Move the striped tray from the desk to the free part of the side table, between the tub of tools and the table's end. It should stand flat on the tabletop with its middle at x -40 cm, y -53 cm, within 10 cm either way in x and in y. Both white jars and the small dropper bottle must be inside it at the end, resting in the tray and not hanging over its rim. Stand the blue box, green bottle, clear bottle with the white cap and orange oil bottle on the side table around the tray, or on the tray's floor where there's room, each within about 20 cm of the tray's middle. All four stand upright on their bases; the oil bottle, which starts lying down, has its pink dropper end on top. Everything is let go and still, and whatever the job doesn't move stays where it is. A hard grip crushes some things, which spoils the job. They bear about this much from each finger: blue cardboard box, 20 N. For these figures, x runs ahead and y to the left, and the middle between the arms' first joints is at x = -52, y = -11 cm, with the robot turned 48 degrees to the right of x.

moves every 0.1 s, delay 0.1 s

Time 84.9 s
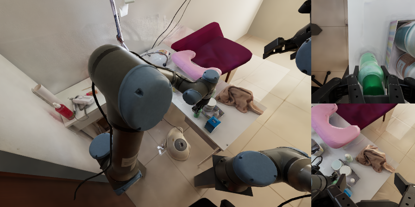C555 R613585354508587548599500483087 L557685357500600500578500562042

hold
hold
L500500500500500500527
L500500500500500500527
L500500500500500500527
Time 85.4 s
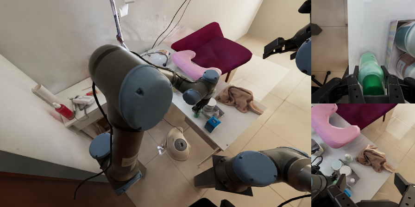C555 R613585354508587548599500483087 L558685357500600500578500562045

L499500500500500500522
L500500500500500500508
hold
hold
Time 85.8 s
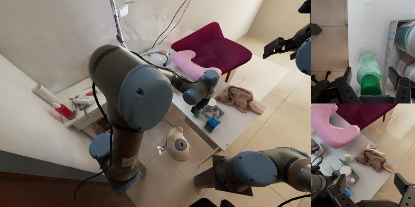C555 R613585354508587548599500483087 L558685357500600500578500562069

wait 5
L500491500
L500482500
L499463500
L499450501
L485438504
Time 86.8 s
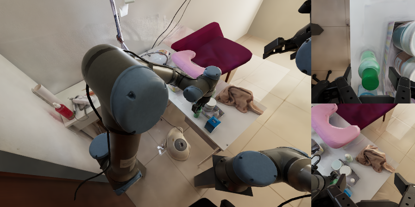C555 R613585354508587548599500483087 L557675357500600499578501562069

L472435507
L450449517500497499500
L439464525500494499500
L431481534499489499500
